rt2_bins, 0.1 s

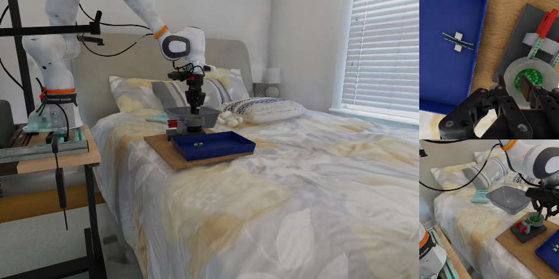R 538 -165 156, -1 0 -100, -22 98 0, 29. Camera 164 -1309 344, 35 90 -25, 93 -36 0

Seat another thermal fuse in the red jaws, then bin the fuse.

0 126 117 125 128 128 121 175
